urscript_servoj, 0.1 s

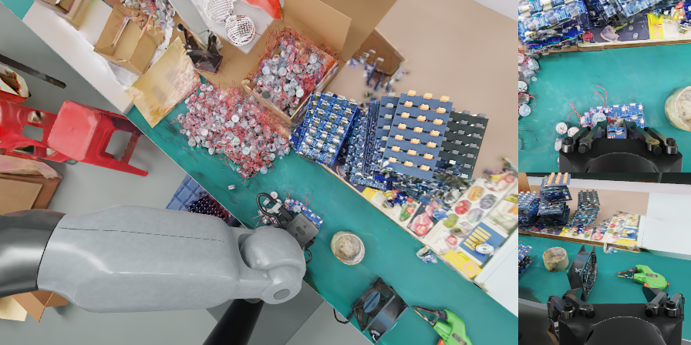R joints 42 -62 -107 139 41 -20 -17, 290 -322 212, 77 23 -59, 28 -96 -2, 89. L joints 140 69 -76 -92 -160 16 -44, 497 84 107, 21 -1 -98, -6 -100 0, 24. Camera 559 113 719, -7 22 -97, 63 -75 -21
servoj([0.7409, -1.0788, -1.8590, 2.4275, 0.7180, -0.3519, -0.3050]) # right
rq_move(0) # right
servoj([2.4438, 1.1981, -1.3215, -1.5972, -2.7938, 0.2859, -0.7727]) # left
rq_move(188) # left

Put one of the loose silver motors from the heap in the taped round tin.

servoj([2.5245, 1.2368, -1.4362, -1.5326, -2.7887, 0.2981, -0.8654]) # left
rq_move(220) # left
